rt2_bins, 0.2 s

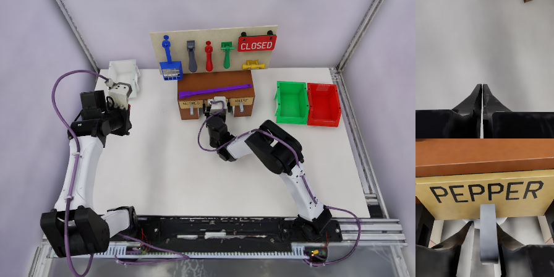R 470 17 53, 99 5 -13, 4 -100 -5, 22. L 312 307 201, 68 -19 -71, -25 -97 1, 0. Camera -166 14 957, 49 3 -87, 1 -100 -3

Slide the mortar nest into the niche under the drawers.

0 128 128 127 127 129 128 192 128 128 128 128 128 128 255
